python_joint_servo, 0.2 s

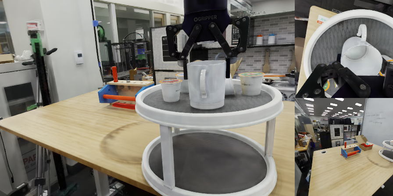R joints -6 -12 -33 -133 -7 124 -49, 371 -310 234, -1 0 -100, -23 97 0, 72. Camera -17 -419 310, 81 52 -27, 52 -85 -9
arm.servo_j([-0.096, -0.210, -0.579, -2.326, -0.127, 2.162, -0.848])
arm.gripper.move(0.072)

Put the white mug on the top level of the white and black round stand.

arm.servo_j([-0.091, -0.211, -0.586, -2.324, -0.125, 2.161, -0.852])
arm.gripper.move(0.032)
